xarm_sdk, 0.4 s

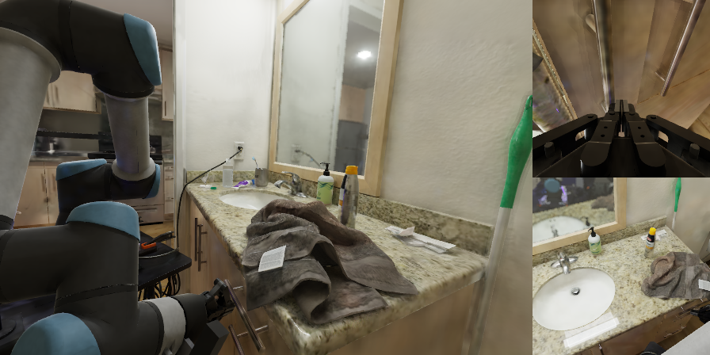R 539 85 -87, -16 89 -42, -22 -45 -86, 1. Camera 831 -197 234, -59 80 -13, 80 60 5
arm.set_servo_cartesian([539.3, 85.4, -87.1, -116.2, 15.7, 2.5])
arm.set_gripper_position(12)

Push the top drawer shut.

arm.set_servo_cartesian([545.2, 92.0, -88.3, -112.8, 13.6, 3.3])
arm.set_gripper_position(0)
